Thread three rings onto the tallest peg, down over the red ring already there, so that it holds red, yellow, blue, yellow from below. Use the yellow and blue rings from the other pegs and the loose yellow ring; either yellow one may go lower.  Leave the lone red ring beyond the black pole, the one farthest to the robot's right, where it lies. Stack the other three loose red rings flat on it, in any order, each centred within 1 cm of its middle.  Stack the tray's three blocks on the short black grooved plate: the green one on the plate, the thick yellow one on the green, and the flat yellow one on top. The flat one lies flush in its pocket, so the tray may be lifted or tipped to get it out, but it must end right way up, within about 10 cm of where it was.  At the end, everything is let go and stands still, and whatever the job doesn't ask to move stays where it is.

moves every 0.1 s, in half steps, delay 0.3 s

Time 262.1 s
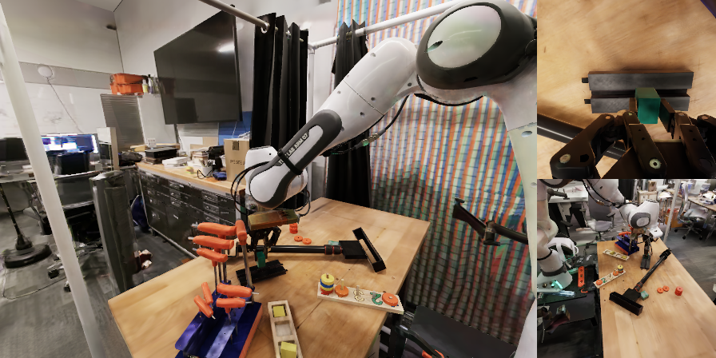C514 R491600403499600500407499464025e576475343

R498528511
R498524511
R498522511
R498520511
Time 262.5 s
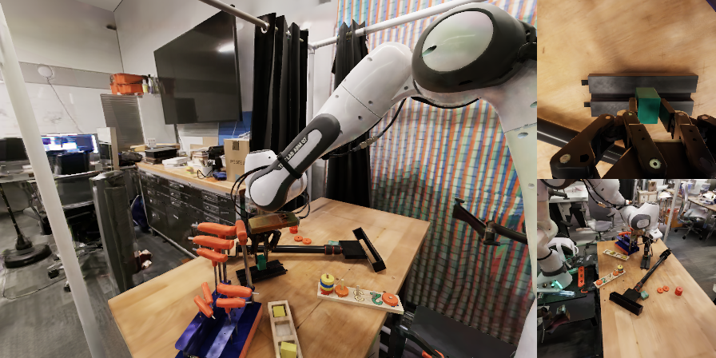C514 R491603402500600499407499464025e575475344

R498520511
R497520508
R497514505
R498508503
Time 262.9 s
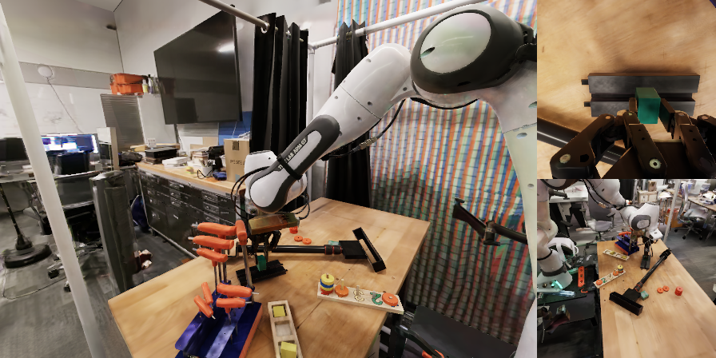C514 R491604403500600500407500463025e575476344

hold
hold
R503496499
R503496499
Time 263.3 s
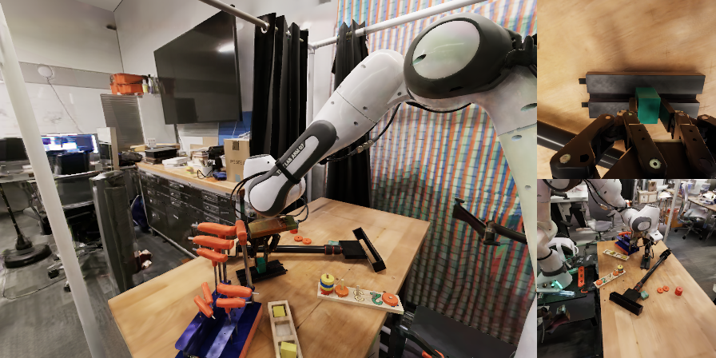C514 R490606404500600500407500463025e574477346

R504496498
R504496498
R504496498
R504496498
R504496498
R504496498
R504496498
R504498498
R504498498
R503500495
R503500495
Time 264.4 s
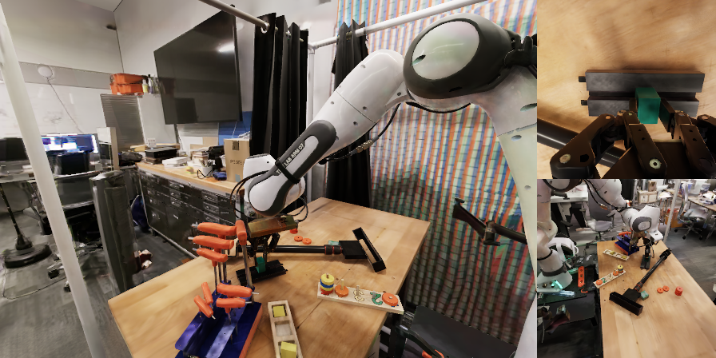C514 R490605404500600500407500462025e574477346

R503500495
R503500495
R502500497
hold
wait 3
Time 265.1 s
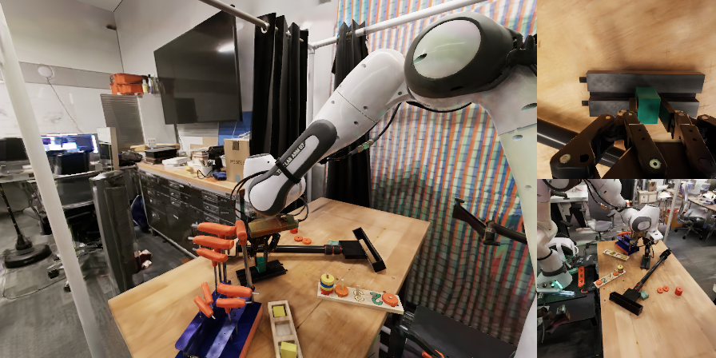C514 R491605404500600500408501462025e574477345

R500500500497502501514
R500500500497502501513
R500500500499502502512
R500500500500500500506
hold
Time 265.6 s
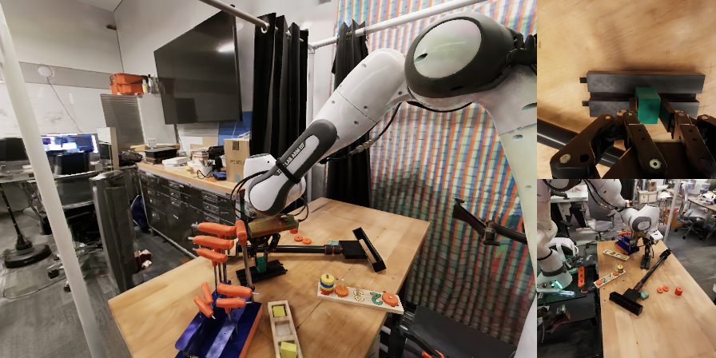C514 R491605404500600500407500462032e574477345

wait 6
R502472494500496500500
R505444489500492500500
R523438467500484500500
R540444445500478500500
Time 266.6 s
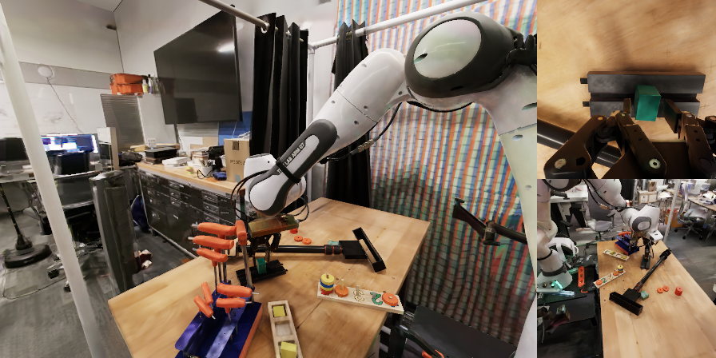C514 R491605404500600500407500462037e575476344

R557458428500474500500
R551476443500480500500
R554486440500482500500
R555492438502480501500
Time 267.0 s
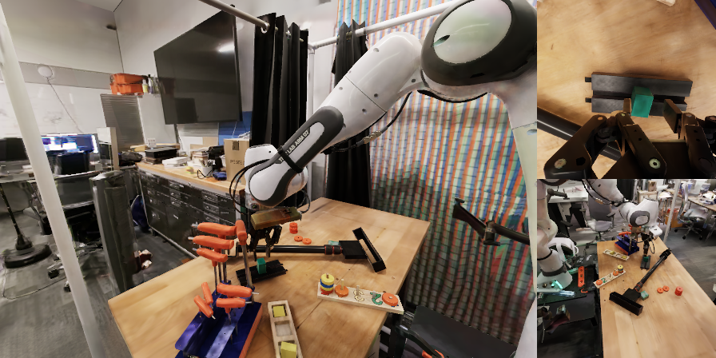C514 R494597396501600499412500452037e578471338

R558494430502478504500
R542494449504482505500
R545492446505482503500
R545492441505480503500
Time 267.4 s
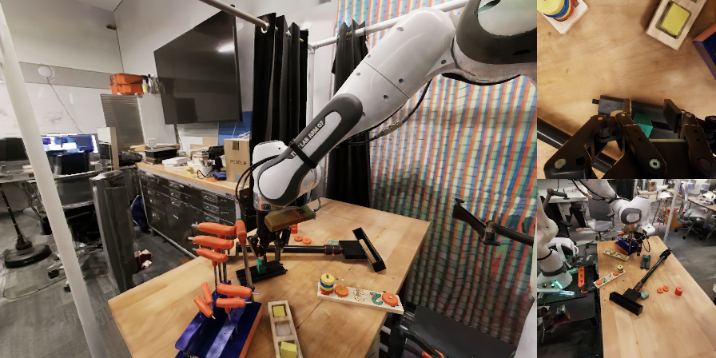C514 R502596386502600498418500443037e583466329

R548494431504478505500
R535494449505484506500
R535492446507482505500
R533490438507478505500
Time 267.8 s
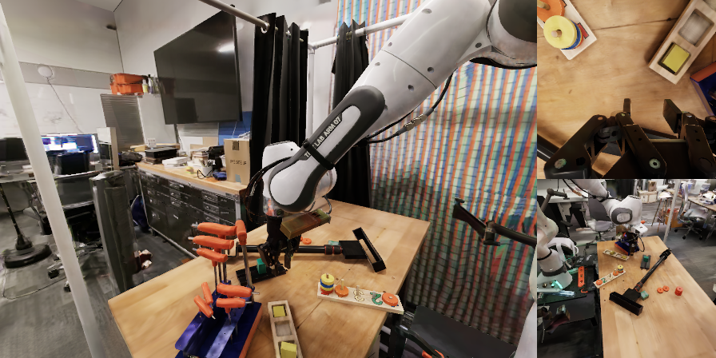C514 R508596378502600497423500436037e586464322

R532492425505474506500
R521490441505482506500
R513490439507480505500
R506488431507476505500
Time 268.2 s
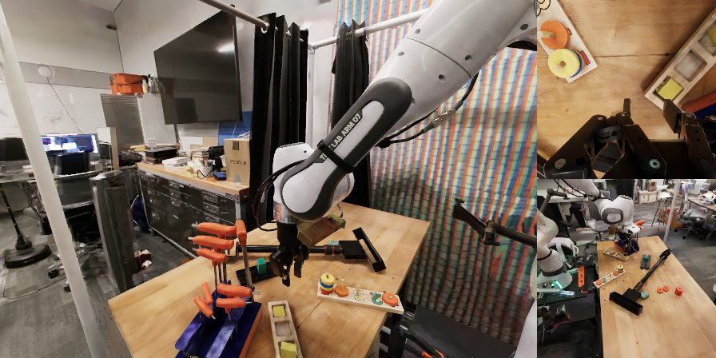C514 R514596367502600497431499428037e591461312

R502490419505472506500
R499490438505480506500
R482492442505480506500
R466494440505478506500
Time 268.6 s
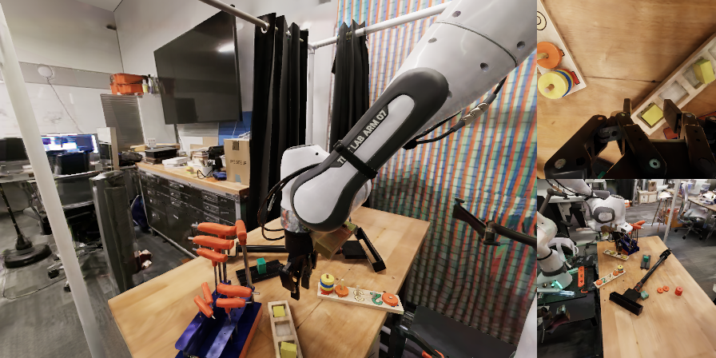C514 R517596355503600497440499420037e594461304

R454496437505476506500
R457498446504480505500
R459510460504482505500
R465520473503484507500
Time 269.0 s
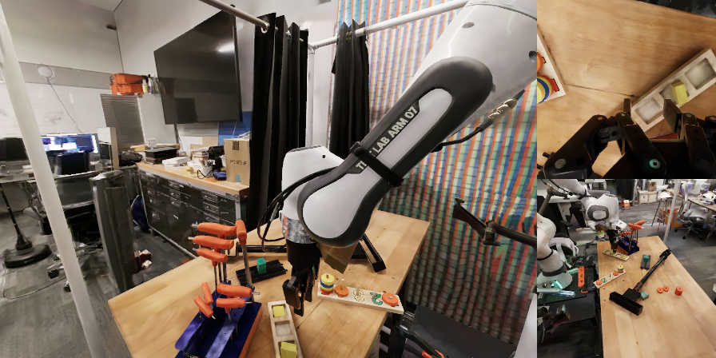C514 R515596347503600498448500415037e596460299

R466526482501486506500
R470530484501486506500
R469528488499488504500
R469526488502488504500
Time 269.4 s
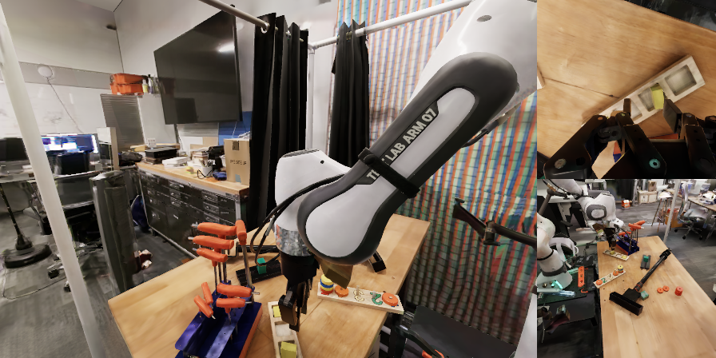C514 R512598341502600499455500411037e595461299

R470522491502488504500
R470520491502490504500
R470518491502490504500
R468516493502492504500
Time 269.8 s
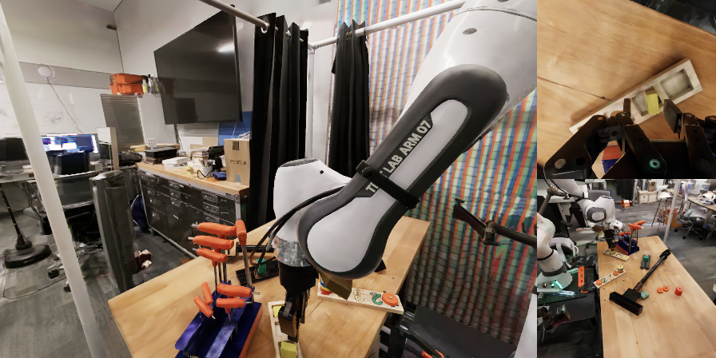C514 R511601339502600499459500409037e593461302

R472512495502494504500
R472506498501496506500
R474502499
R473500501
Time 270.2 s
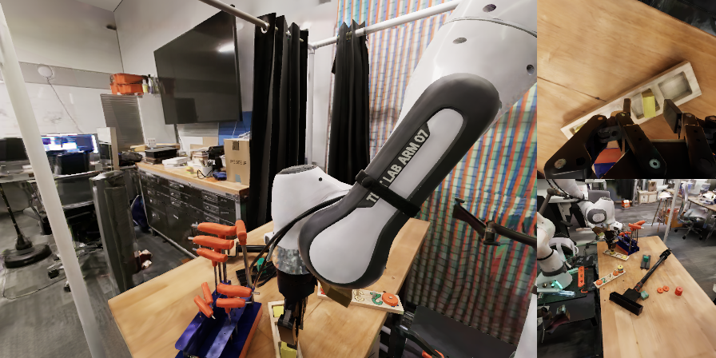C514 R511603338502600499462500407037e592461303

R474500499
R478502500
R483502500
R488500499
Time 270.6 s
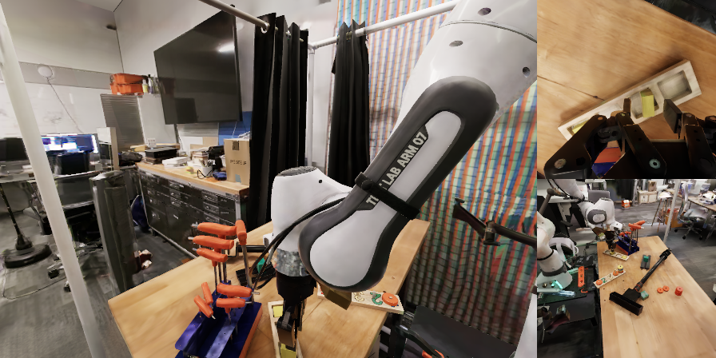C514 R509603338501600500463500407037e591461304

R493500500
hold
hold
hold
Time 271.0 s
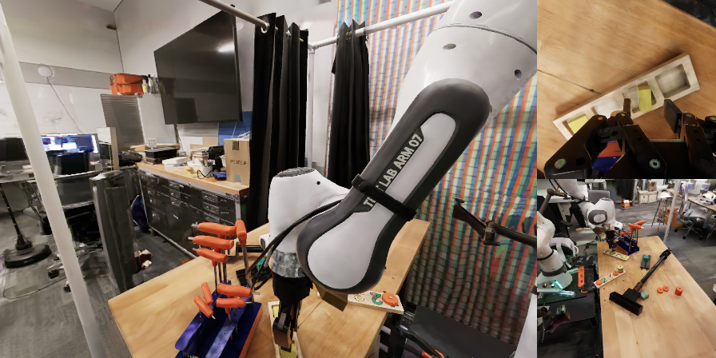C514 R507604337500600500464500407037e590461305

hold
hold
hold
hold
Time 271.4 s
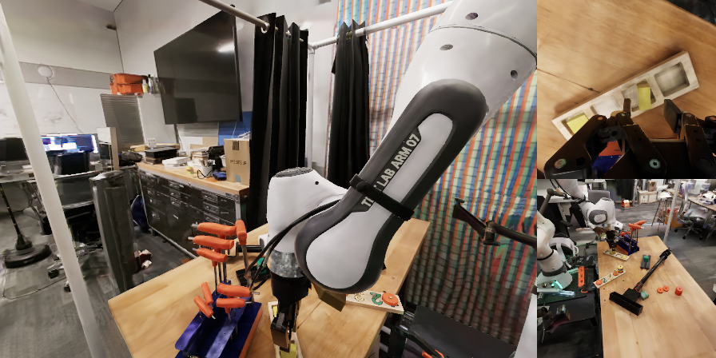C514 R507604337500600500463500407037e590461306

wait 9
R503506499501490498500
R503514499501480498500
R501520498500476500500
R501528498497480501500
R499530497497484501500
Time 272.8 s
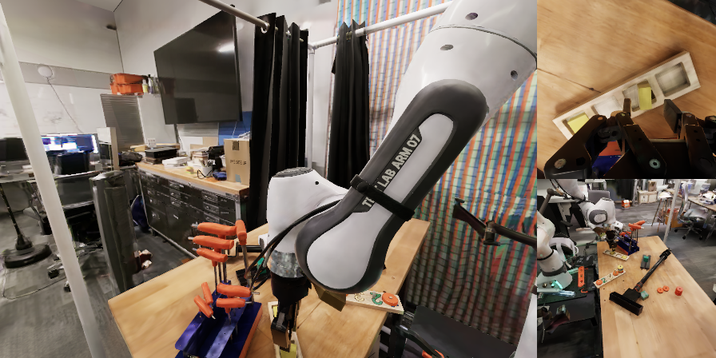C514 R507604338500600501466501406037e589461306

R498532499497488501500
R497532498497492501500
R496530499496494502500
R496530499
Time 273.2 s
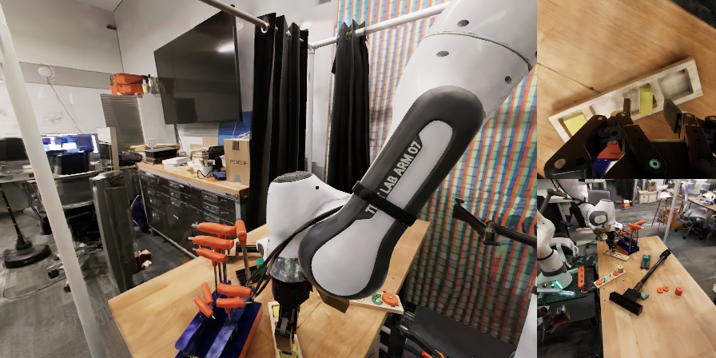C514 R508606337501600501472501404037e588462308

R496524502
R497518501
R496512502
R496508502
